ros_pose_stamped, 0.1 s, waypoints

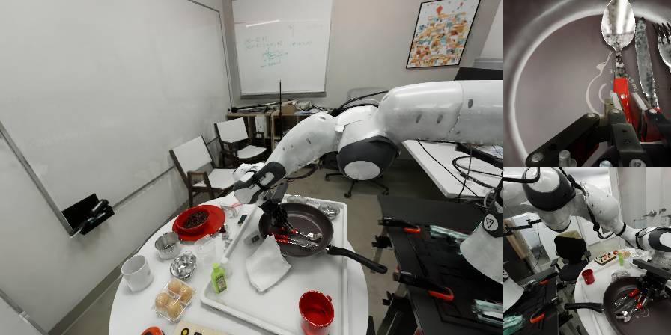R 515 -210 39, -64 5 -77, 8 100 0, 15. Camera 418 462 681, 30 -84 -45, -95 -30 -9
pose: {position: {x: 0.5155, y: -0.2098, z: 0.0394}, orientation: {x: -0.039, y: -0.939, z: -0.015, w: 0.340}}
gripper: {position: 0.0147}

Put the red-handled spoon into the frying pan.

pose: {position: {x: 0.5156, y: -0.2108, z: 0.0416}, orientation: {x: -0.038, y: -0.939, z: -0.015, w: 0.341}}
gripper: {position: 0.0032}
